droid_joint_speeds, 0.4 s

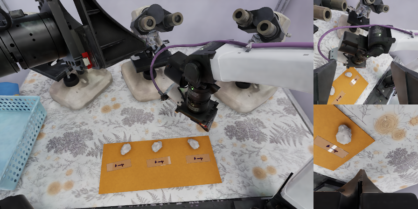R joints 38 100 72 -63 6 -12, 229 -156 91, 6 -8 -99, 76 -64 10, 0. L joints -42 57 66 -15 13 -30, 217 42 398, 59 -80 -10, -67 -56 49, 87. Camera -47 -2 571, 61 -2 -79, -5 -100 -1

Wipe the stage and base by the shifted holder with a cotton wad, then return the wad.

[0.04, 0.29, 0.20, -0.11, -0.15, 0.21, 1.00, 0.00, 0.00, 0.00, 0.00, 0.00, 0.00, 0.00]
